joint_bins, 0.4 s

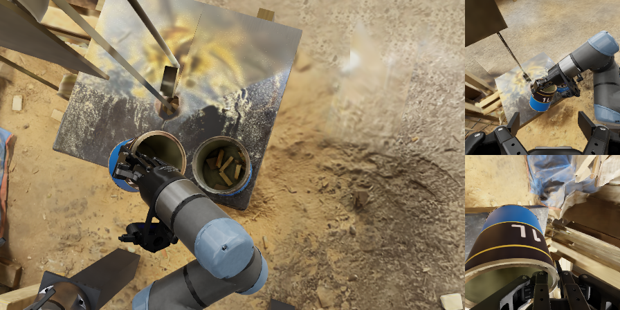R joints -43 -97 -110 -14 111 -122, 477 150 832, 23 76 -61, -7 63 77, 15. L joints -75 -54 -90 -97 70 42, 324 154 1081, 54 -21 -82, -51 -85 -12, 87. Camera 554 -102 1620, -3 8 -100, 29 -95 -9

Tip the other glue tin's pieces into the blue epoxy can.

132 124 140 100 123 92 0 128 128 128 128 128 128 255
